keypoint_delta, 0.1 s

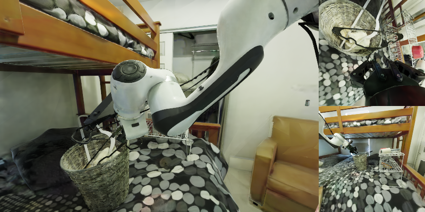R -126 226 505, -19 71 67, 38 -58 72, 31. Camera 556, 0 20 98, 100 0 0

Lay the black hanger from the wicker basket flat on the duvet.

R502501482499505489499517485
